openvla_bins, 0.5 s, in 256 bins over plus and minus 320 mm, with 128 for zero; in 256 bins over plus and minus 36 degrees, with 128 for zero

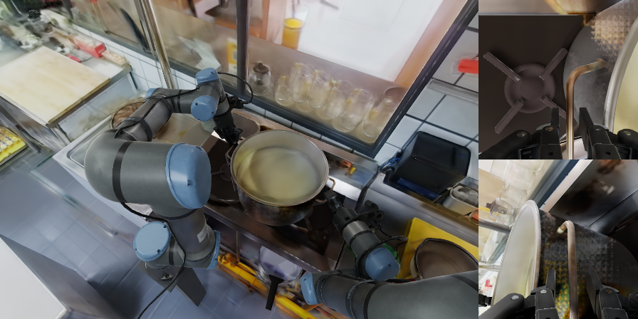R 305 122 903, -17 -49 86, 46 73 51, 31. L -24 -61 1059, 28 70 66, 79 22 -57, 21. Camera 1006, 0 -59 -81

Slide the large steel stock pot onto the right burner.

128 128 128 128 128 128 93 129 129 129 128 127 127 60
